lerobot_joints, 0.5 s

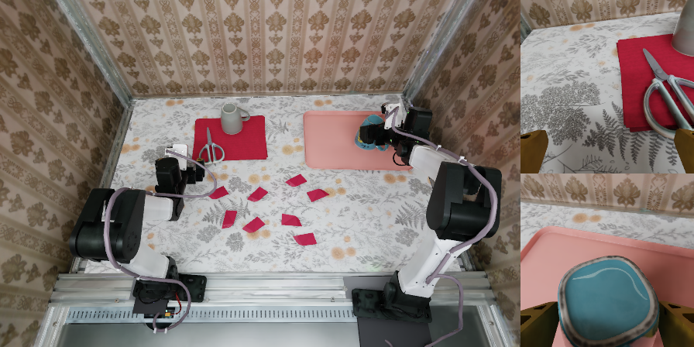R joints -7 112 70 6 -23 -11, 530 -288 113, 78 32 -54, 34 -94 -7, 70. L joints -2 90 21 43 -8 4, 381 338 71, 89 16 -43, 13 -99 -12, 93. Camera -93 20 851, 49 6 -87, 8 -100 -2
{"right_j1.pos": -7.4, "right_j2.pos": 112.0, "right_j3.pos": 70.3, "right_j4.pos": 6.4, "right_j5.pos": -23.3, "right_j6.pos": -10.8, "right_grip.pos": 75, "left_j1.pos": -1.6, "left_j2.pos": 90.1, "left_j3.pos": 21.5, "left_j4.pos": 43.5, "left_j5.pos": -8.3, "left_j6.pos": 4.2, "left_grip.pos": 100}

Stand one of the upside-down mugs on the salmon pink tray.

{"right_j1.pos": -10.3, "right_j2.pos": 113.0, "right_j3.pos": 65.2, "right_j4.pos": 21.2, "right_j5.pos": -21.4, "right_j6.pos": -10.0, "right_grip.pos": 64, "left_j1.pos": -1.6, "left_j2.pos": 90.1, "left_j3.pos": 21.5, "left_j4.pos": 43.5, "left_j5.pos": -8.3, "left_j6.pos": 4.2, "left_grip.pos": 100}
